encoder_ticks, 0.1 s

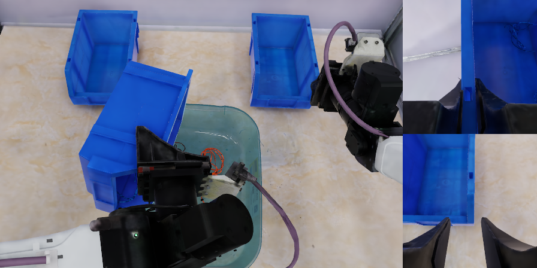R joints 3 89 46 22 2 4, 452 -284 146, 93 2 -36, 0 -100 -6, 40. L joints -75 84 58 -13 -81 59, 242 74 277, 99 13 -11, -12 12 -99, 11. Camera -3 4 725, 49 -3 -87, 0 -100 3
2078,3057,2570,2304,2068,2093,40,1197,3009,2709,1905,1126,2722,11

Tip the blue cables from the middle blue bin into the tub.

2078,3057,2570,2304,2068,2093,40,1178,3081,2777,1878,1058,2922,0
